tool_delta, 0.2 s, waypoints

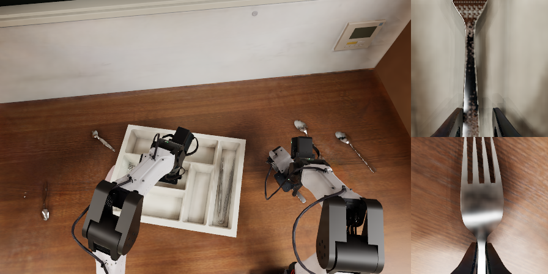R 260 902 295, 0 97 23, 83 -13 54, 7. L -148 899 312, -23 97 12, 15 -9 98, 25. Camera 917, -2 89 45, 100 2 0

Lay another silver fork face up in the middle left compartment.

R493497504501497501496 L500502499500500500499
